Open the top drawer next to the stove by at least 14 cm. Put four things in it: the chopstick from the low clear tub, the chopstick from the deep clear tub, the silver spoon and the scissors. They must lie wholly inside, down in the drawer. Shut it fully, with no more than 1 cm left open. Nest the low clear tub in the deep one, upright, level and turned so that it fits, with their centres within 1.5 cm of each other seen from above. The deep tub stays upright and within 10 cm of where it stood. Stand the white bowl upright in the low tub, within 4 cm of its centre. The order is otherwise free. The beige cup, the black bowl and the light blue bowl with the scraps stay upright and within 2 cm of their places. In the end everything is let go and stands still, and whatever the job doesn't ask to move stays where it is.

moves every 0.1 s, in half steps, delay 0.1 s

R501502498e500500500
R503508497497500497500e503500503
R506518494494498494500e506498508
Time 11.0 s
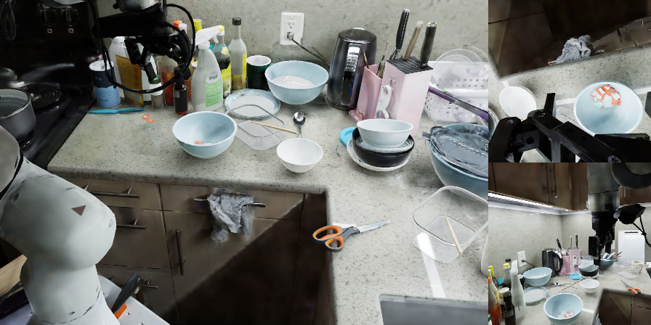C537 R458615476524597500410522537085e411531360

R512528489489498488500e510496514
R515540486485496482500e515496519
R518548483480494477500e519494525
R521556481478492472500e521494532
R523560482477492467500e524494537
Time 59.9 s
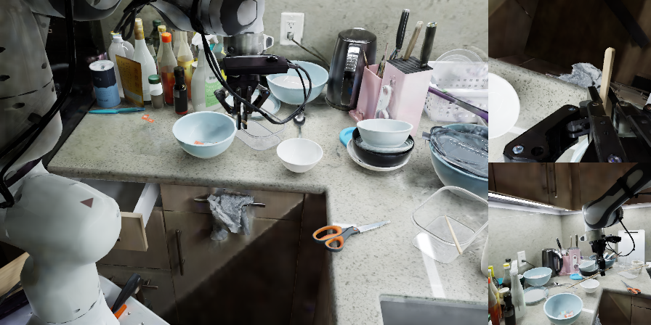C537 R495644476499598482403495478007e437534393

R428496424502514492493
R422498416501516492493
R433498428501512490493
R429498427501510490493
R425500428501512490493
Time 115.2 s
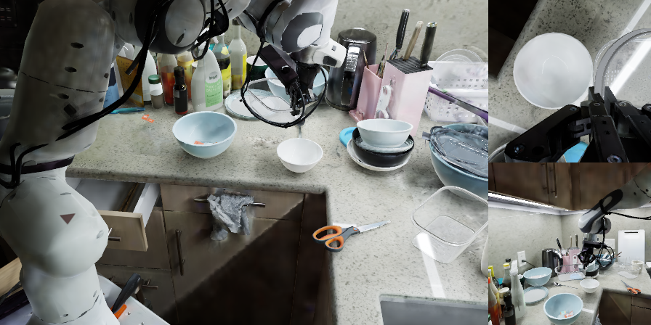C537 R531651505491598515457482588005e459550410

R514498423503532497496
R521496414503536497496
R517494428503530497496
R519492426504532495496
R524492426504534495496
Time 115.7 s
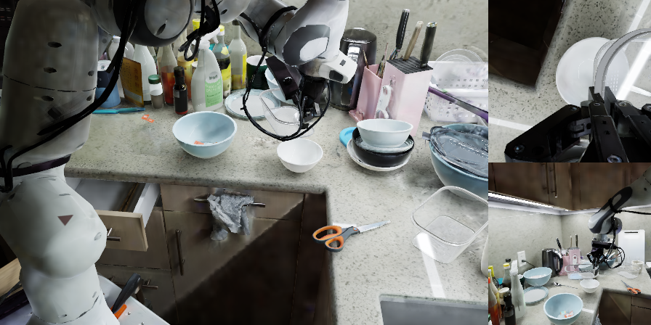C537 R535652491493598516472482594005e457545404

R528494419504536495496
R524494432503530497496
R528494431503532497496
R535494431503534497496
R541494425504536495496
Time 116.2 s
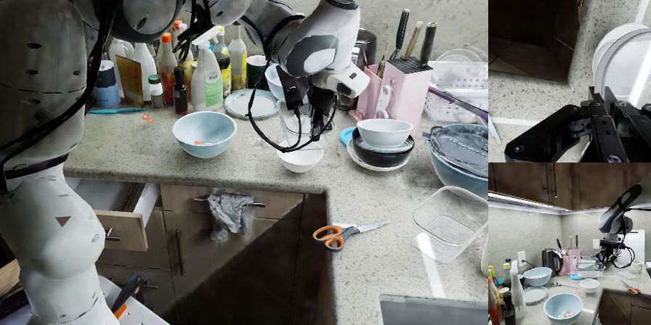C537 R541652477496598517489482598005e455541398

R534494440504530495496
R539496439504532495496
R543496438504534495496
R551496432504536495496
R543496444503530497496
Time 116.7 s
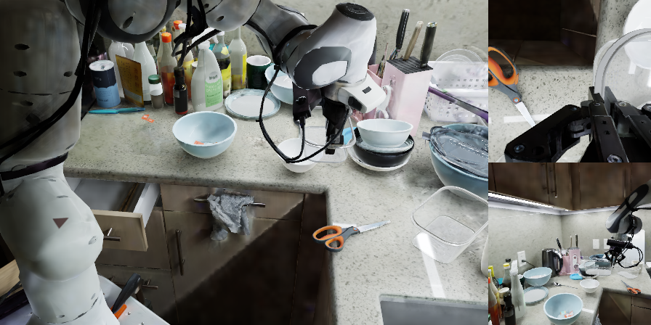C537 R549652464500598518506482598005e455540394

R547496446503532497496
R551496445504534495496
R559498441504536495496
R551500451504530495496
R558502451501530496496
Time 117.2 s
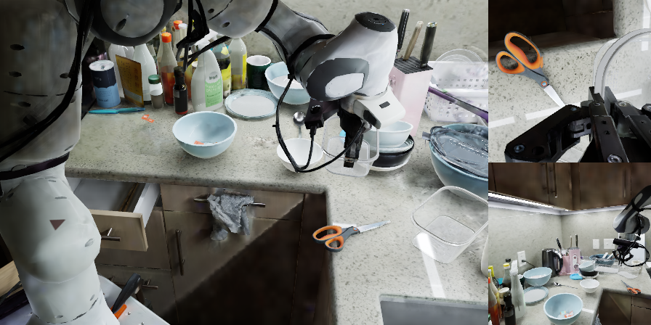C537 R558652451503598518524482595005e457539392

R565504454501532496496
R577508451501536496496e533516494
R570508464502530494496e534516498
R581510463502530494496
R587512465499530496496
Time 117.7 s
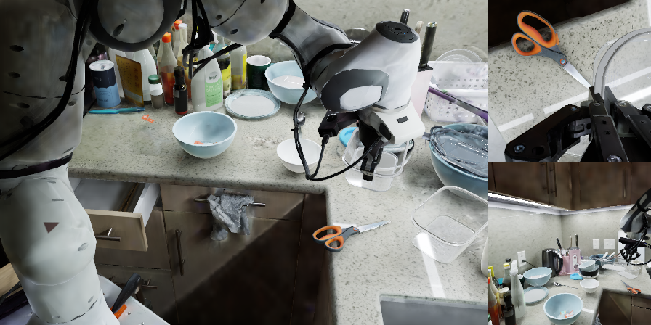C537 R566652440506598518540481590005e459540390

R596512463499534496496
R584512472499528496496
R588514467499528496496
R591514464499530496496
R596512462501534498496
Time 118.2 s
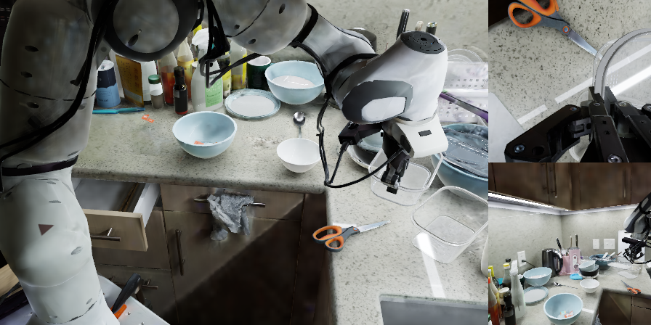C537 R578653431510598517554481582005e465543390

R586512469501528498496
R578512473501526498496
R568510478500522500496
R562510482500522500496
R555508486500518500496
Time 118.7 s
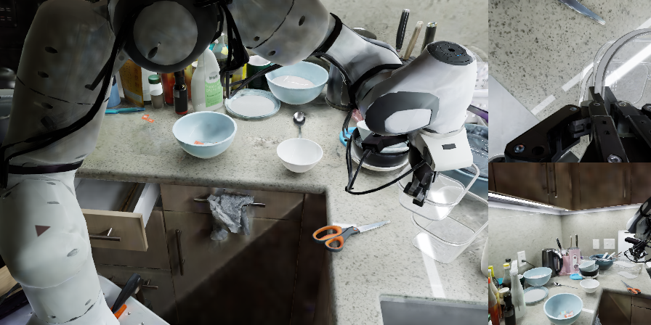C537 R589654423513598515565480573005e471547390

R550508489500516500496
R542506493500514500496
R539506496500512500496
R537506497498512499496
R535506496498512499496
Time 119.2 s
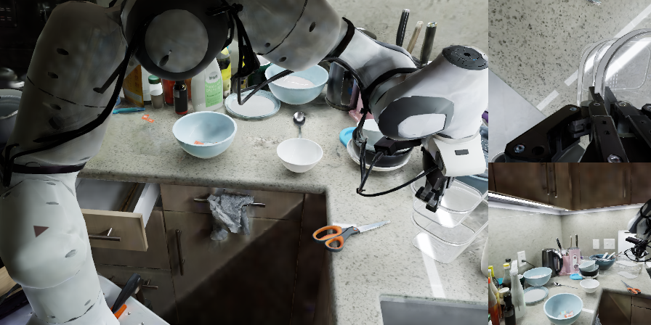C537 R594655420514598515570480568005e474550391

R535506495500512500496
R530506497500510500496
R525506500500508500496
R522506503
R519506506
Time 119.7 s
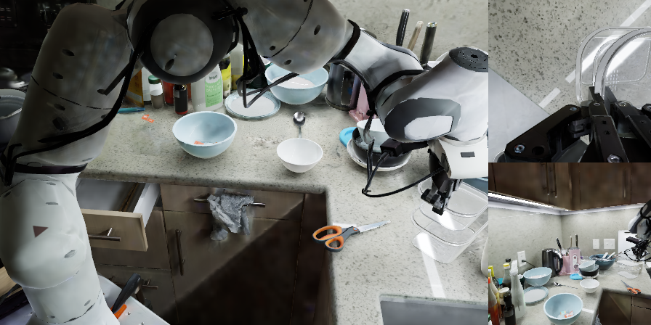C537 R597655418515598514573479566005e475551391

R517504505
R517504505
R515504505
R511504504
R506504500
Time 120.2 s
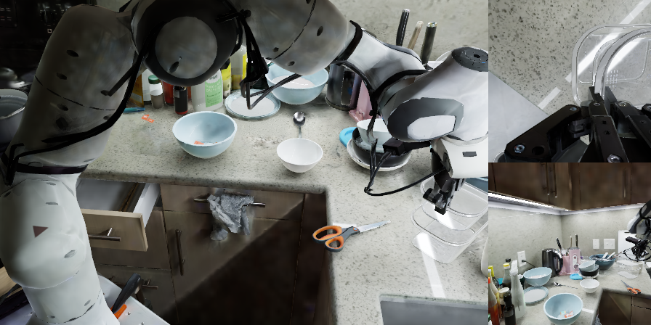C537 R599655419515598514574479564005e476552391

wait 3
R497496501
R497498501
R496498501
R496498501
R496498501
R496498501
R496498501
R496498501
R496498501
R496498501
R496498501
R496498501
R496498501
R496498501
R494520500
R489542501
R491542501
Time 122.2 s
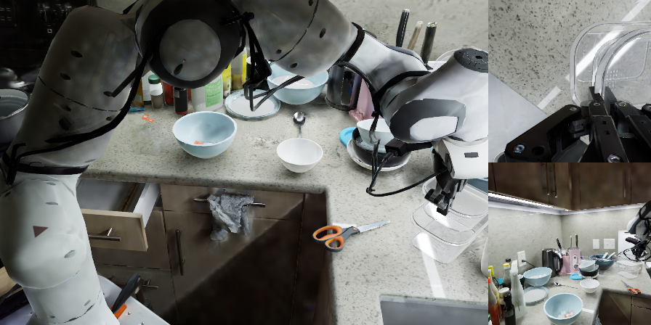C537 R599656419515598514574480564005e477553392

R497550501
R508550502
R514552502500496494496
R516544503500496494496
R518542502500496494496
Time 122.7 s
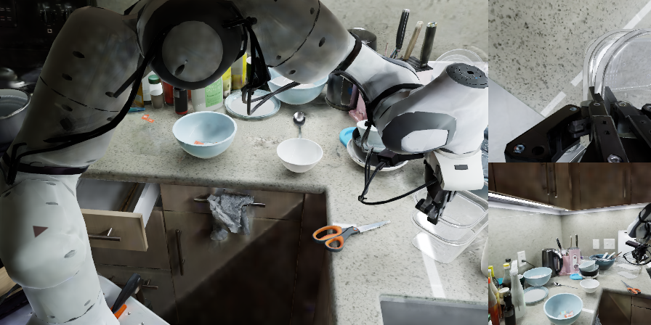C537 R596663419513598514575481563005e478554392

R518538502500496494496
R516536501500496494496
R516536501499496496496
R516536501499496496496
R517536499499496496496
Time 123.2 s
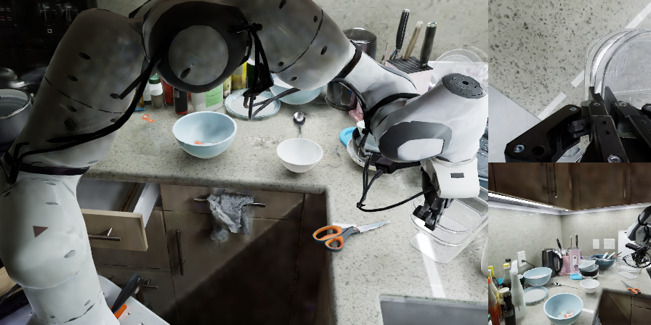C537 R596667419513598513575481563005e479555393

R519534500500496494496
R519528500500496494496
R519522500502496494496
R519518500502496494496
R517516499502496494496
